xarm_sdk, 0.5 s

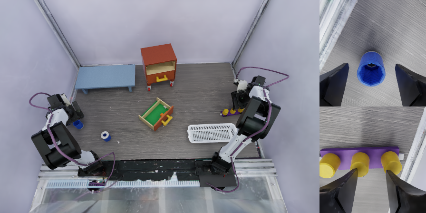R 335 -486 60, 37 1 -93, 16 -99 5, 41. L 265 471 64, 44 28 -85, 53 -85 0, 72. Camera -164 -24 929, 51 0 -86, -1 -100 -1
right.set_servo_cartesian([334.9, -485.6, 60.3, 176.7, -21.6, 10.6])
right.set_gripper_position(383)
left.set_servo_cartesian([265.3, 471.2, 63.8, -179.7, -31.8, 32.1])
left.set_gripper_position(672)

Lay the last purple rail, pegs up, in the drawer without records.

right.set_servo_cartesian([333.7, -472.3, 39.4, 179.3, -21.7, 10.6])
right.set_gripper_position(378)
left.set_servo_cartesian([258.9, 467.3, 51.7, -179.9, -30.7, 32.2])
left.set_gripper_position(677)
